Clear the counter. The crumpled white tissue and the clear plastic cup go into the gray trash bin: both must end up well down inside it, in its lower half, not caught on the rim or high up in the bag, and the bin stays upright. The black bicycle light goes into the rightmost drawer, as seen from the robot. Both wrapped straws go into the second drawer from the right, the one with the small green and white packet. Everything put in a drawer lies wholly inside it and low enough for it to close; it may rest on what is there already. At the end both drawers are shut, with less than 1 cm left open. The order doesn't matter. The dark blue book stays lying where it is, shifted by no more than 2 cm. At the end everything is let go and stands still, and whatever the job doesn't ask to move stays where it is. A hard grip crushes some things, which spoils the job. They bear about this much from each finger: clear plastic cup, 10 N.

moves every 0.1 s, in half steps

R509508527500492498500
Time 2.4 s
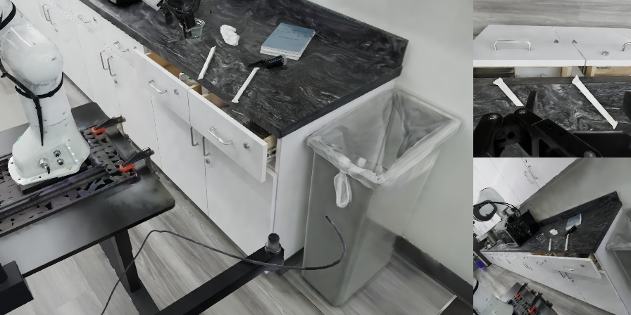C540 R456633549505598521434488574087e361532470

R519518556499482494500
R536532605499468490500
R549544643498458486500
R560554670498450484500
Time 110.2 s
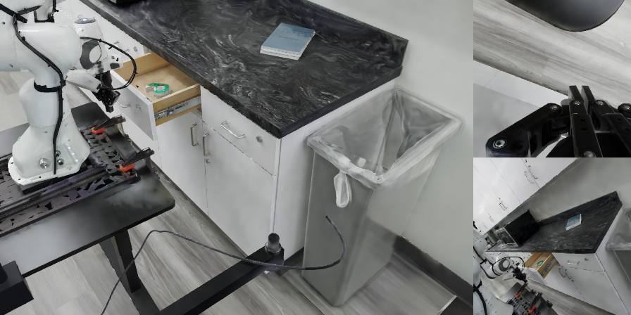C540 R378727587504600502412502548007e369560547

R539498540506500495500
R540494536504498496500
R560496547505498491500
R580498563509498489500
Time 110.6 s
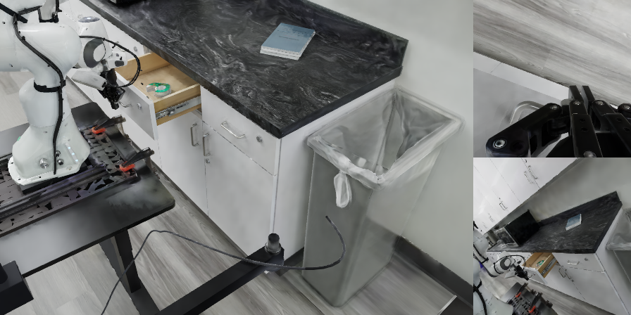C540 R383726592505600504413503549007e370562548

R607498586512498483500
R626498602516498478500
R638498611517498476500
R640498615519498474500
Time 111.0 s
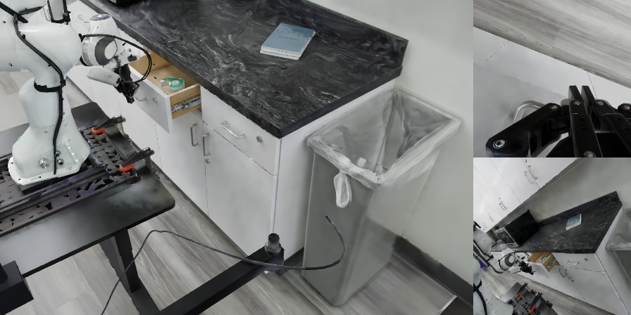C540 R397726603512599510413506550007e371565550

R632498612519498476500
R625500606517496476500
R601500589512496481500
R581500573508496485500
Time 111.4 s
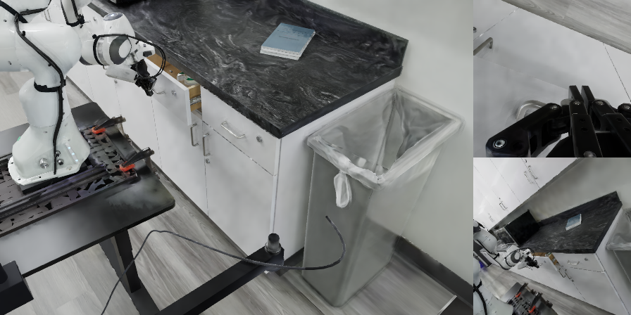C540 R413726615521596517414510551007e373571554

R565500559505496489500
R552500550503496494500e523522511
R545500543502496496500e525518509
R545498541
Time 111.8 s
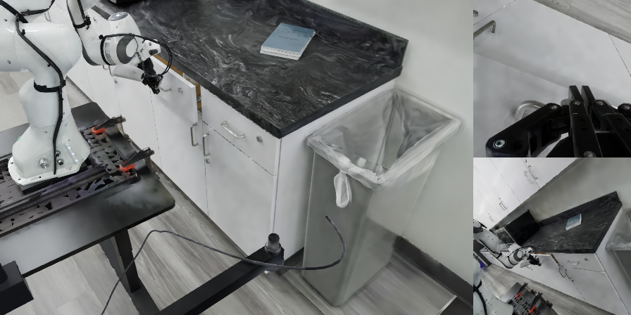C540 R417726619523596518414511550007e374574556

R543496537
R538494536
R532494531
R527494525
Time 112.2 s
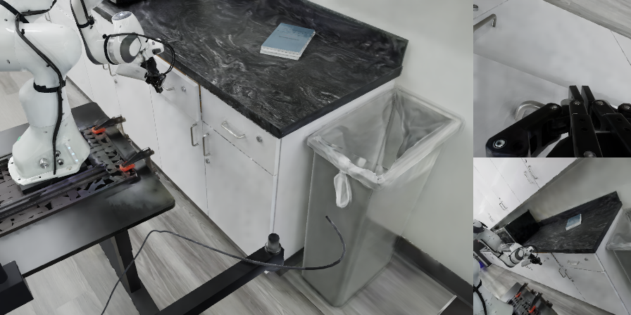C540 R420726622523596519414511550007e376575556

R520494520
R516496516
R511498511
R504502504
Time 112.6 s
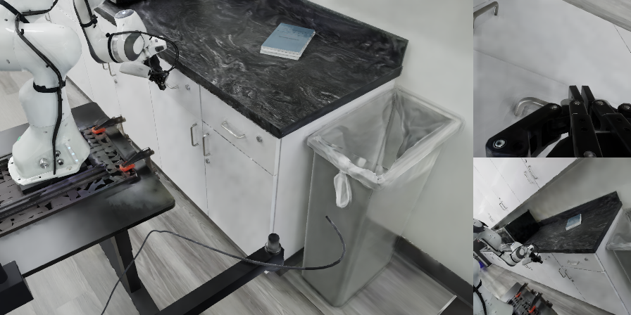C540 R423725624524595520414511550007e377575556

R496508496
R493508495
R493506495
R495504494
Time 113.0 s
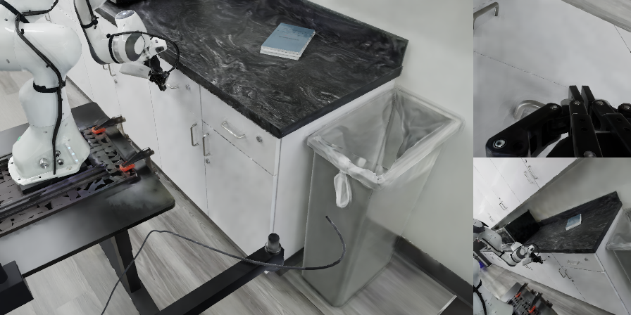C540 R423726624524595519414512549007e377575556

R496500496
R496498498
R496498498
R496498500
R496498500
R496498500
R496498500
hold
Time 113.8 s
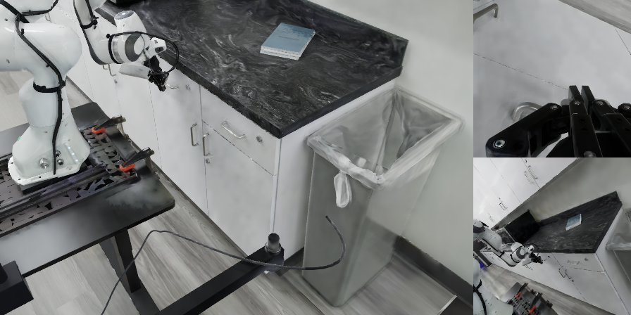C540 R422726624524595519414512549007e377576556

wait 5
R484492484
R466486470
R437468445
R415446425
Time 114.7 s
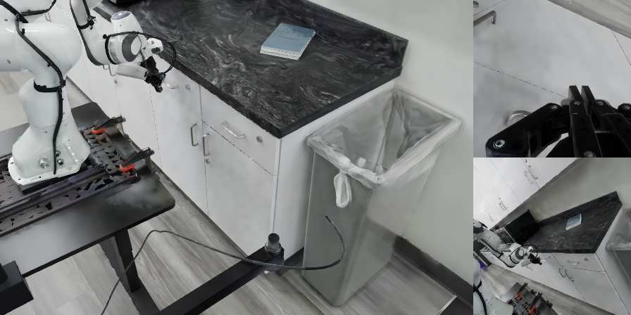C540 R418726621524595518414512549007e374574555

R412426421502500500540
R418412421502500500540
R438418433502502502540
R457428444504502502540
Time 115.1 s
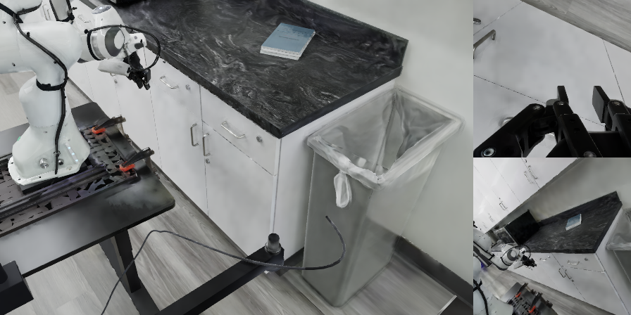C540 R406717613524595518413513548038e365565549

R473446455504504502540
R484460464502504502540
R491474475502504500531
R496482482502502500520
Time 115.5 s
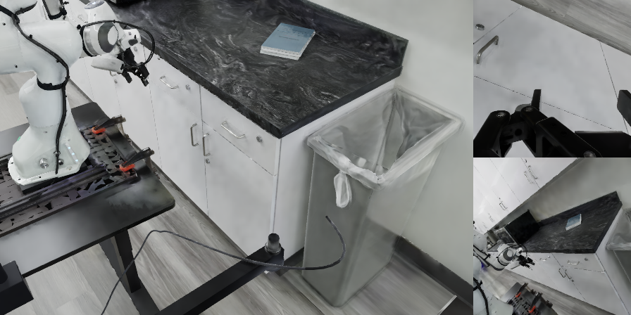C540 R403712610524595518413513548083e362559545

R498486486502502500508
R499488488
R499488490
R499488492
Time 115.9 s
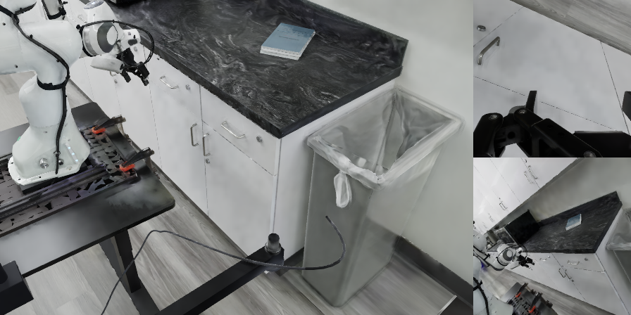C540 R403712609524595518414513549087e362559545

R497488492
R497490494
R500492498
R502496500
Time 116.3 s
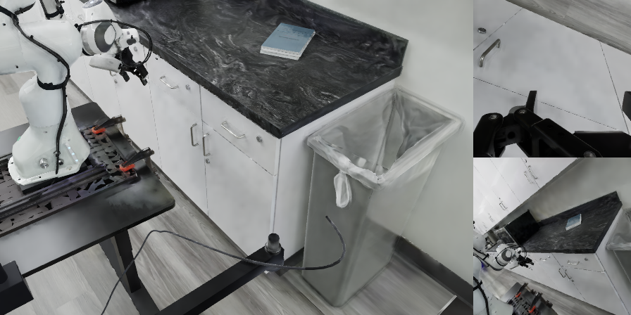C540 R403711608524595518414512550087e361558543

R504500502
R504502502
R502504504
R502504504
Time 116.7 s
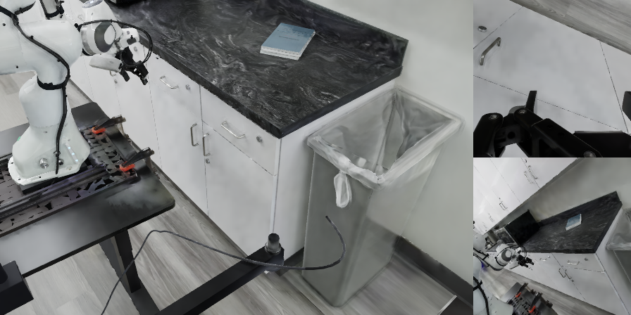C540 R403710608524595519414512549087e361558543

R502504504
R502504504
R502504504
R502504504
R502504504
R502504504
R502504504
R502504504
R502504504
R502504504
R500504502
R500504502
R498504502
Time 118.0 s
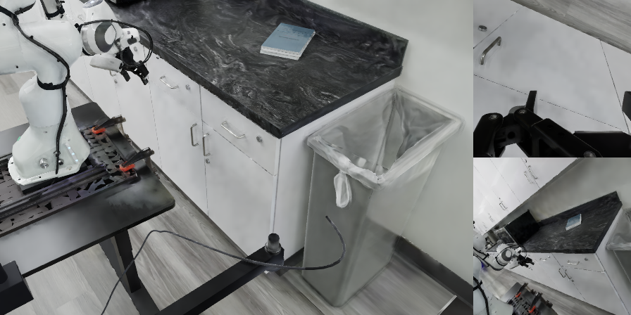C540 R403710608524595519414512549087e362558543

R498504500
hold
hold
hold
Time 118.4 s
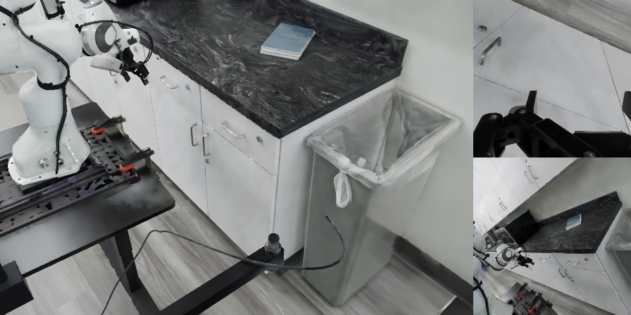C540 R403711608524595519414512549087e361558544

hold
hold
hold
hold
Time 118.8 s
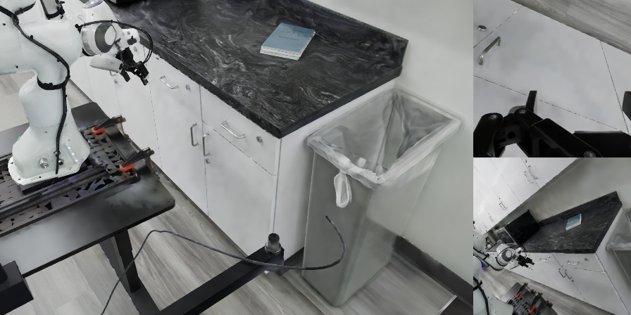C540 R403711608524595519414512549087e361558544

hold
hold
hold
hold
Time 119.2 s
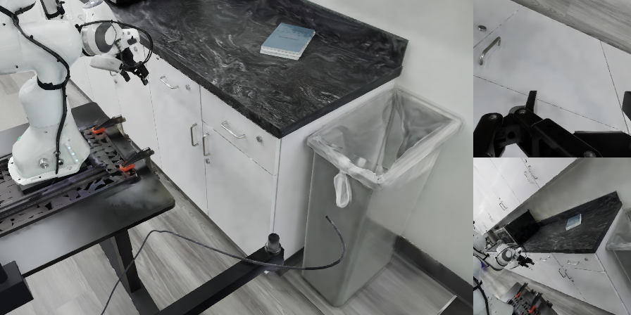C540 R403711608524595519414512549087e361558544

hold
hold
hold
hold
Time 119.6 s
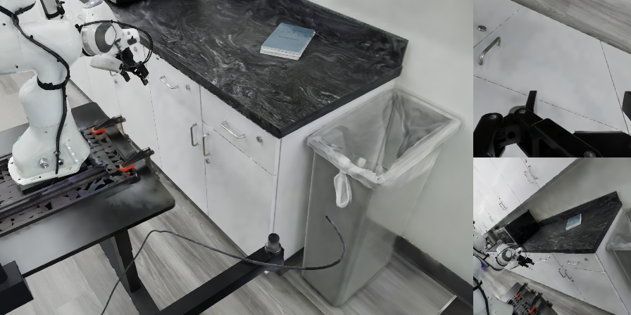C540 R403711608524595519414512549087e361558544

done
